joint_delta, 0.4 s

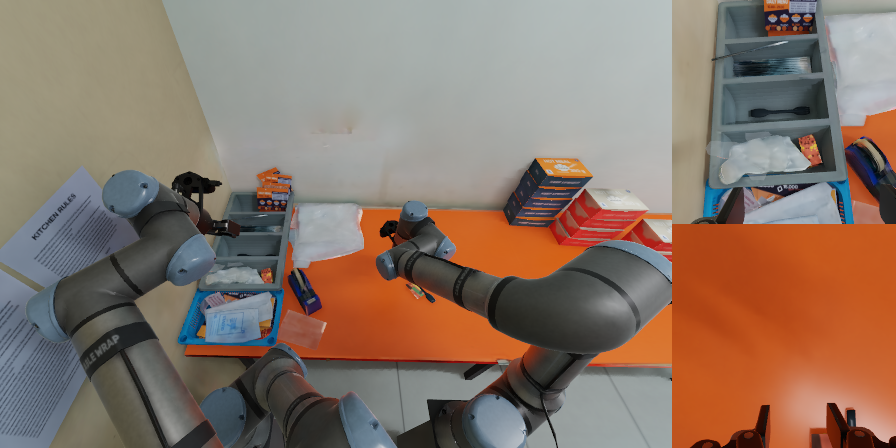R joints -60 -102 -116 -52 90 -1, 496 -174 73, 0 0 -100, 51 -86 0, 42. L joints -45 -54 -111 -86 70 42, 374 361 409, 46 -3 -89, -2 -100 2, 88. Camera -80 46 975, 66 1 -75, 2 -100 0

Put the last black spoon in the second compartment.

R402597333570499363500 L500500500500500500501
